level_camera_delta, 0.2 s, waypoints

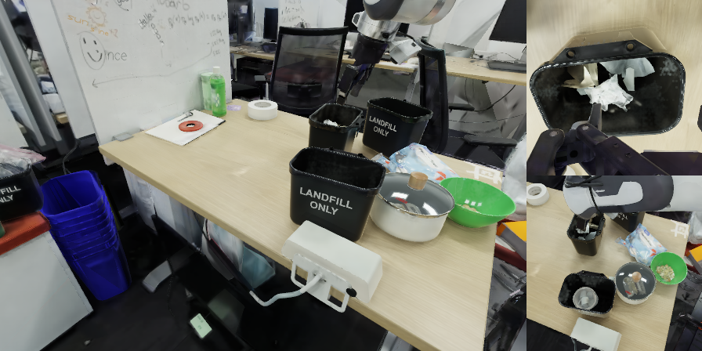R 235 242 768, -18 97 15, -62 1 -79, 89. Camera 468, 1 54 84, 100 -1 0

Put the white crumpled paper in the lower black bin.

R469519567502489504501
